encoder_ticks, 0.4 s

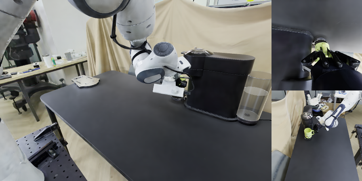R joints -36 49 36 -112 21 190 -57, 740 -45 106, 62 19 -76, -30 96 0, 17. Camera 89 -421 472, 61 65 -45, 71 -71 -6
1641,2601,2453,774,2283,4215,1398,17

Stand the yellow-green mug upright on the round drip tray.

1648,2637,2443,811,2281,4212,1383,0
